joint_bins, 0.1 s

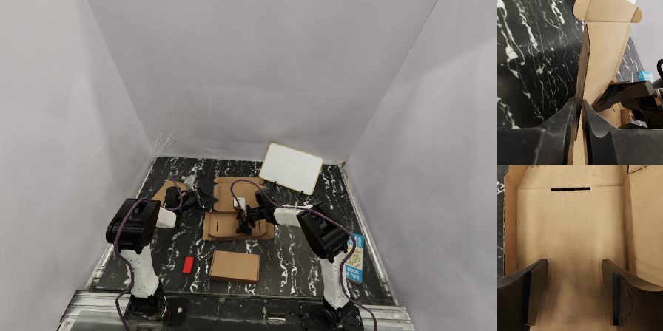R joints 33 122 68 6 -48 -38, 333 46 25, -3 87 -50, 100 3 0, 64. L joints -1 112 41 55 46 -38, 416 159 89, 65 -73 -19, -39 -54 74, 5. Camera -104 6 887, 68 0 -73, 3 -100 3

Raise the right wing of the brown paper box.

128 128 128 128 128 128 184 128 128 130 127 130 130 1
